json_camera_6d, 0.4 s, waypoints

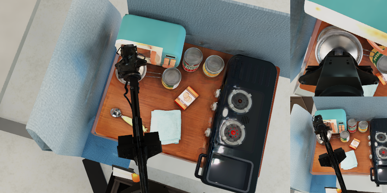R -45 -93 985, 0 19 98, 99 -14 3, 16. Camera 1039, -1 -21 -98
{"arm": {"position": [-0.045, -0.093, 0.985], "rotation": [-0.138, -0.973, 0.184, 0.990, -0.136, 0.026], "gripper": 0.016}}

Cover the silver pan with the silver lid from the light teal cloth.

{"arm": {"position": [-0.055, -0.101, 1.005], "rotation": [-0.145, -0.970, 0.193, 0.989, -0.143, 0.026], "gripper": 0.000}}
